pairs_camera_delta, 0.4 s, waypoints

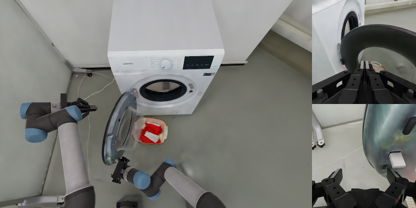R -250 395 975, -66 8 75, 33 -86 39, 85. L -344 24 860, 83 -2 56, 28 87 -39, 1. Camera 1468, 0 -41 -91

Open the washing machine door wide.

R: position x=-25 y=-5 z=+2 rotation rx=+0.0 ry=+0.7 rz=+0.3 | L: position x=+1 y=+1 z=+0 rotation rx=+0.1 ry=+0.1 rz=+0.0 grip=-1
